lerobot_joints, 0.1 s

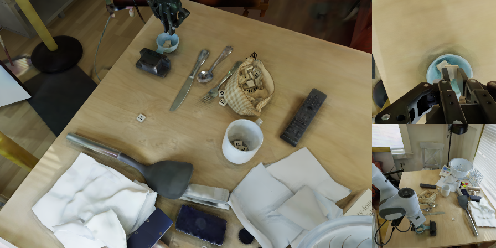R joints 9 7 -16 -163 5 170 24, 350 -52 65, -1 0 -100, 57 82 -1, 17. Camera 961 -1 596, -47 0 -88, 0 100 0
{"j1.pos": 8.8, "j2.pos": 7.1, "j3.pos": -16.0, "j4.pos": -162.8, "j5.pos": 5.3, "j6.pos": 169.5, "j7.pos": 23.7, "grip.pos": 19}

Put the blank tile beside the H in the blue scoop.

{"j1.pos": 7.0, "j2.pos": 9.4, "j3.pos": -13.6, "j4.pos": -161.7, "j5.pos": 9.2, "j6.pos": 171.0, "j7.pos": 20.6, "grip.pos": 1}
